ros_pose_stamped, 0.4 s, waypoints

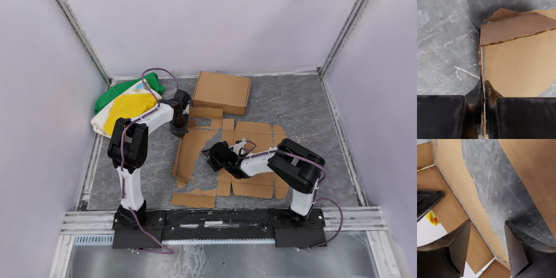R 269 35 30, 64 36 -68, -57 -38 -73, 46. L 374 155 37, 25 -3 -97, -11 -99 0, 2. Camera -163 -2 982, 48 3 -88, -1 -100 -4
right_pose: {position: {x: 0.2689, y: 0.0353, z: 0.0303}, orientation: {x: -0.802, y: 0.443, z: -0.212, w: 0.339}}
right_gripper: {position: 0.0464}
left_pose: {position: {x: 0.3744, y: 0.1550, z: 0.0366}, orientation: {x: 0.991, y: -0.054, z: 0.125, w: 0.009}}
left_gripper: {position: 0.0017}

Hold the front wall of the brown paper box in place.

right_pose: {position: {x: 0.2579, y: 0.0194, z: 0.0253}, orientation: {x: -0.833, y: 0.416, z: -0.187, w: 0.314}}
right_gripper: {position: 0.0605}
left_pose: {position: {x: 0.3745, y: 0.1559, z: 0.0367}, orientation: {x: 0.991, y: -0.054, z: 0.125, w: 0.009}}
left_gripper: {position: 0.0000}
